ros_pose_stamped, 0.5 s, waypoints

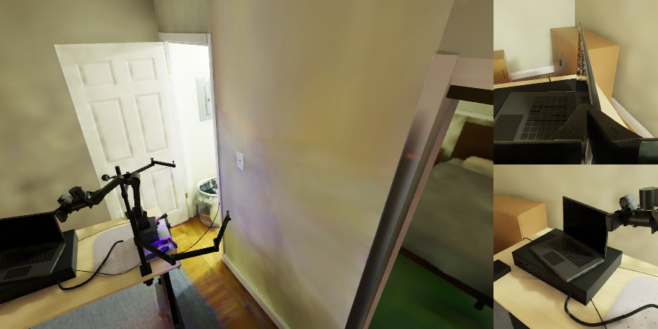R 454 -56 237, 96 -15 -23, -16 -99 -1, 0. Camera -85 1446 1167, -37 -80 -47, -91 42 0
pose: {position: {x: 0.4535, y: -0.0559, z: 0.2369}, orientation: {x: 0.781, y: -0.063, z: 0.620, w: 0.045}}
gripper: {position: 0.0000}

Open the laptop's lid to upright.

pose: {position: {x: 0.4503, y: -0.0676, z: 0.2329}, orientation: {x: 0.785, y: -0.061, z: 0.615, w: 0.047}}
